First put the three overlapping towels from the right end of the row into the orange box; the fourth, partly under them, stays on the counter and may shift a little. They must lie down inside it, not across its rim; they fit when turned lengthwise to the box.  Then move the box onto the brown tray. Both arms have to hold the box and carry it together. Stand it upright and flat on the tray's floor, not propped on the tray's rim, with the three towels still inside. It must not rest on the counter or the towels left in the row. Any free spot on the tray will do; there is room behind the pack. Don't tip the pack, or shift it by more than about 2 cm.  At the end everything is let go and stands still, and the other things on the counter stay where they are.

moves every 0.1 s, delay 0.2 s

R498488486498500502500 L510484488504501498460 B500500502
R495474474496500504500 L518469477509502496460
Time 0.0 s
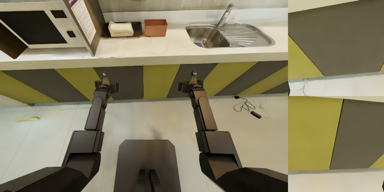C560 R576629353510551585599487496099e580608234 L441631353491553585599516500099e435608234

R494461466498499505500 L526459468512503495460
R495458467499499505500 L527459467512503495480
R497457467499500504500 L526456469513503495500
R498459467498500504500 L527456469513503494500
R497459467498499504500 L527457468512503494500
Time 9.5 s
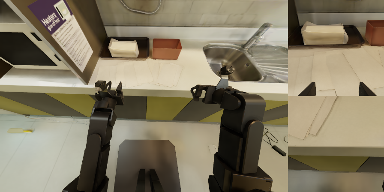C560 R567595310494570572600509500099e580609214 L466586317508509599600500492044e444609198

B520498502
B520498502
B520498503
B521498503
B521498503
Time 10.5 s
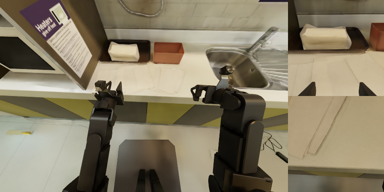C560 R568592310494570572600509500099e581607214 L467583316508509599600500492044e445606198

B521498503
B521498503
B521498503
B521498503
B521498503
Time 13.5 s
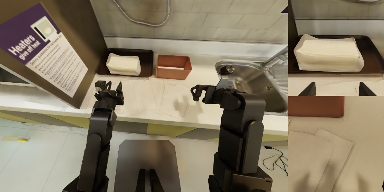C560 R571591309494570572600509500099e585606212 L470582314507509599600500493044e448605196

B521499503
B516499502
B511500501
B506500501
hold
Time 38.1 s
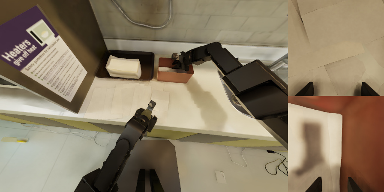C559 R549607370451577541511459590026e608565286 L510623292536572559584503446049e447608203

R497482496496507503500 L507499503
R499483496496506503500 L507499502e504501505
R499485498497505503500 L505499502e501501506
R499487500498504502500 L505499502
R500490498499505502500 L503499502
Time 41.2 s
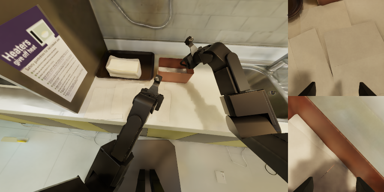C559 R560595363472574561577479561044e606585267 L514605312527574561591502458044e459611230

R505498497501512503500 L501475535503494499500
R504498496501512503500 L502476534502494498500
R503499495500511504500 L502474537502493497500e507487542
R504498496500512504500 L500476538502493498500e502485544
R506499496501512503500 L501477537503495500500
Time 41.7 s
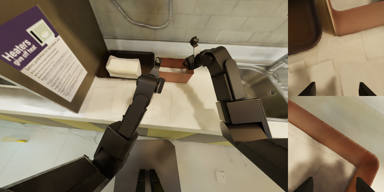C559 R565595361482573566590485540044e602591262 L515597330521574563595500468044e464607250

R504499496501511504500e494506494 L504485535502494499500
R504500495500512504500e494505495 L507488536502493498500
R505499496500511503500 L509488536502494498500e506481535
R502500496500511503500 L509491537502494499500e502479536
R502501496500512504500 L510496537503495502500
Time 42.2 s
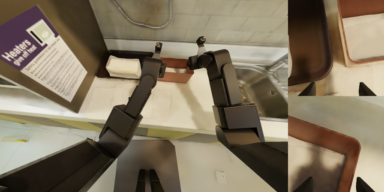C559 R570595359494572570598491518044e598595259 L517593347516574565598499478044e467601265

R503499496500510504500 L510501532501495500500
R502499497500506502500 L511499518500497499500e504486519
R502499499500505501500 L509493516502497498500e500485521
R502499499500506502500e499500501 L505491519504498501500
R500500498500506502500e499500500 L504495518502497500500
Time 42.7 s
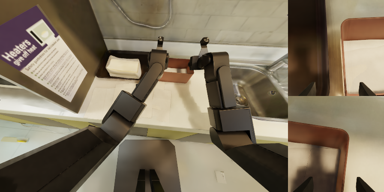C559 R573595358502572569600495502044e594597258 L522594360511574567599500484044e469594277

R500500498500504500500 L506495514
L509492510e499486516
R499501499500502500500 L508489509502499498500e496485518
R500500499500503500500 L503487511504499502500
R498501499500502501500 L502491510503498500500
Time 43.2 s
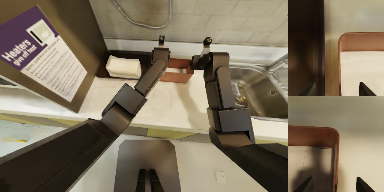C559 R575595357506572569600498494044e593598258 L524597365509575566599499487044e469589282

R497500499500502501500 L503493509
R498500499 L505490508e497487513
R498499500e502498502 L507487505503500498500e497488512
Re503498501 L503484505505501501500
L499490502503499500500
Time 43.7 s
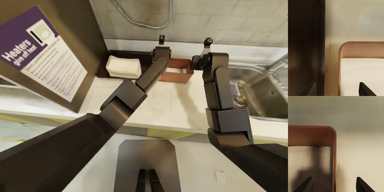C559 R575595357508572569599499490044e592598258 L524598368508575566599499489044e468586286

L498490502
L499490503
L499490503
L500490502
L500492501
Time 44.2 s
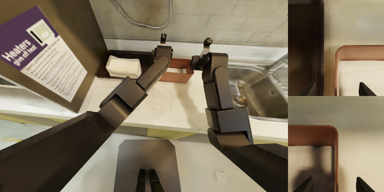C559 R574595356507572569600500490044e592598258 L525597368507574566599501489044e468584288

L501493501
L500496501
hold
hold
hold
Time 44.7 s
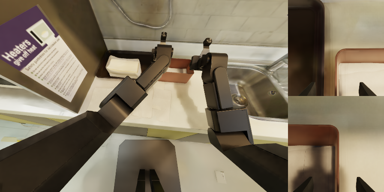C559 R574595356507572569600499490044e592598258 L525595369507573568599500489044e468584288

hold
R501507500 L501507500
R502513500 L501512500
R502517499 L501518497
R502517498 L501518496e495499502
R502516498 L502521494496500500500e494498502
R501513499 L500518497498501503500
R501516498 L500513499
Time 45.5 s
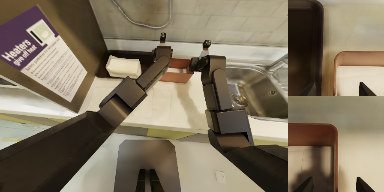C559 R575598357508571570600499490044e592599257 L525597369508572569599499490044e467584288

R501516498 L502512498
R501516498 L502514497
R501515498 L503517496e497497503
R501512498e504499497 L503514496e497497503
R500509498e504499498 L499509499
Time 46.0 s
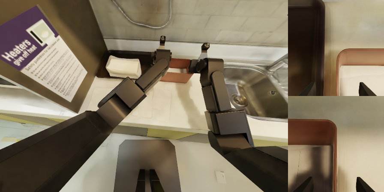C559 R575601357508571570600499490044e592599255 L525600370508572569599499490044e466584288

R501507498 L498503501
R501506499 L499503501
R501506499 L499503500
R501506499 L499503500
R500505499 L499502500
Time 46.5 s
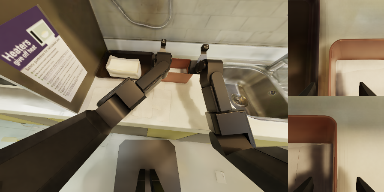C559 R575602357507571570600499491044e593599255 L526603368508573568599500489044e466583289

R500503499
R500502499
hold
hold
hold
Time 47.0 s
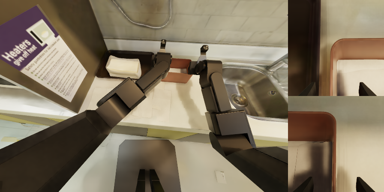C559 R575604357507572569600499490044e593599255 L526604369507573568599501489044e466583289

hold
R500500500500500500460 L500500500500500499460
R500500500500500500460 L500500500500500500460
R500500500500500500469 L500501499500500500470
R500500500500500500489 L501501499500500500490
L502501499
L502501499
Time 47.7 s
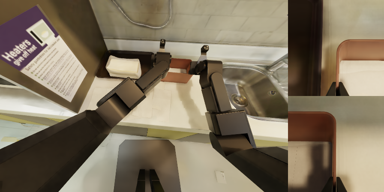C559 R576604357508572569599499490003e594599255 L525603369507573568600500490003e466583289

L502501499
R498490500 L501491499
R498480500 L501481499
R498471504 L500472503
R498466508 L501464508504501499498
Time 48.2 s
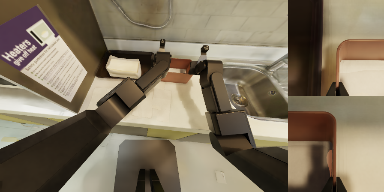C559 R575603356507573568599499490003e593598255 L525603368506574567600500490003e465582290

R493467522504500499497 L495465521505501499498e492477520
R487474532504500499497 L490473531504500499498e491475521
R488485526 L489483525503499501498
R488494525e493489524 L487493524
R485496530501499500497e491487527 L486499528
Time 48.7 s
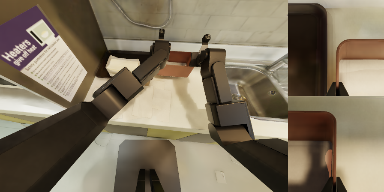C559 R573594363508572569599499490003e593595264 L523594375507574567599499490003e463576296

R486494528 L486495526
R485491529 L485491528
R485494532 L485494531e497477514
R485494528 L485495526e497479513
R485492527 L484492526501498502498
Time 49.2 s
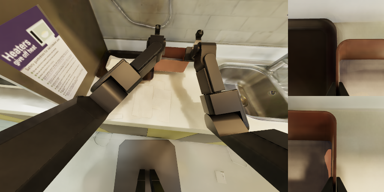C559 R568595376508573568600498491003e588590274 L517595387508574567599498489003e462570300

R489494526 L487494525
R487494527500499500497 L486495525
R493492518 L491494516
R496492515 L495495513
R495492515 L495495514
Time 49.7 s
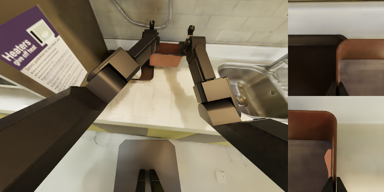C559 R562595385506573568600499492003e583586283 L511594397506574567600500490003e462563304

R495491516 L493493515501498500498
R496490514 L494492513
R497491512 L497493510
R497492511 L496494510e501484507
R497491511 L496493510e500484507
